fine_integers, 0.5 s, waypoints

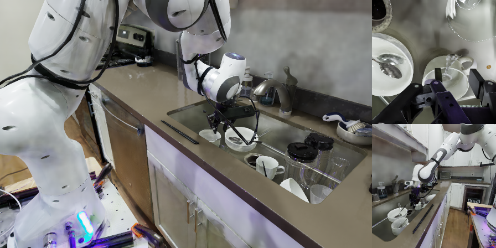R 606 75 -19, 11 24 -97, -93 36 -1, 41. Camera -17 -506 467, 53 70 -48, 79 -61 -1
60601,7498,-1936,-16433,24018,1984,4102

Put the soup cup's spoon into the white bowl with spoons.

61167,8907,-8200,-16461,24088,2069,4040
